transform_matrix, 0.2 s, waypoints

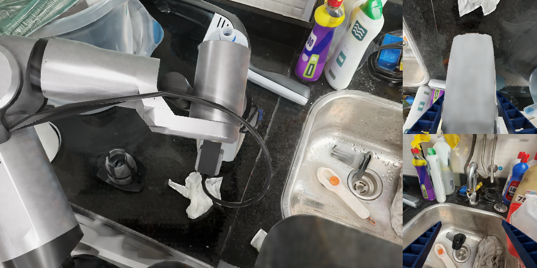R 436 -312 161, 92 26 -28, 28 -96 3, 101. L 405 155 157, 40 4 -91, -10 100 0, 76. Camera 31 70 813, 43 16 -89, 34 -94 0
right matrix: 0.261 0.279 0.924 0.436 0.110 -0.960 0.259 -0.312 0.959 0.034 -0.281 0.161; gripper: 0.101
left matrix: -0.909 -0.098 0.404 0.405 -0.088 0.995 0.043 0.155 -0.406 0.004 -0.914 0.157; gripper: 0.076

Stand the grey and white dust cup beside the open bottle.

left matrix: -0.908 -0.105 0.405 0.411 -0.097 0.995 0.039 0.200 -0.407 -0.004 -0.913 0.157; gripper: 0.035
